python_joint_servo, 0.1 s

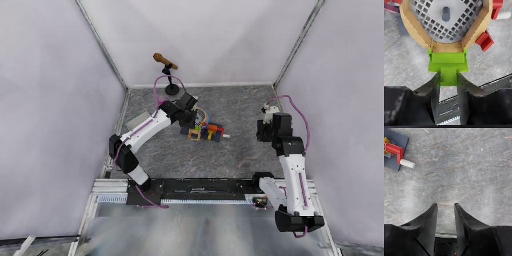R joints 0 46 59 -57 -3 -3, 213 -296 238, 71 5 -70, 8 -100 1, 27. L joints -43 93 90 -57 -4 -26, 274 44 211, 40 -28 -87, -31 -94 17, 22. Camera -173 0 971, 50 5 -87, 1 -100 -5
right.servo_j([-0.003, 0.804, 1.024, -0.999, -0.045, -0.052])
right.gripper.move(0.027)
left.servo_j([-0.746, 1.629, 1.570, -1.000, -0.065, -0.455])
left.gripper.move(0.022)

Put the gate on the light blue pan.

left.servo_j([-0.729, 1.650, 1.577, -1.011, -0.036, -0.470])
left.gripper.move(0.000)
